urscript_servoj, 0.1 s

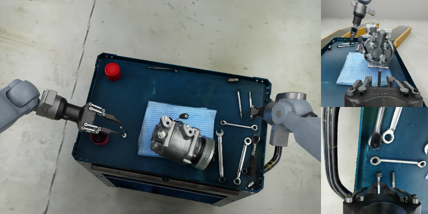R joints -134 -47 67 89 -44 23 -14, 564 -247 11, 33 17 -93, -13 98 14, 7. L joints 151 25 -82 -82 -69 -30 60, 403 179 94, -3 -92 -40, -100 3 0, 33. Camera 129 -8 1160, 32 6 -94, 18 -98 0
servoj([-2.3352, -0.8215, 1.1731, 1.5487, -0.7760, 0.4087, -0.2472]) # right
rq_move(238) # right
servoj([2.6383, 0.4373, -1.4247, -1.4395, -1.1971, -0.5299, 1.0479]) # left
rq_move(173) # left

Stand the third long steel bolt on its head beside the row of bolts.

servoj([-2.3383, -0.8260, 1.1728, 1.5477, -0.7705, 0.4113, -0.2494]) # right
rq_move(255) # right
servoj([2.6266, 0.4155, -1.4242, -1.4523, -1.2238, -0.4901, 1.0572]) # left
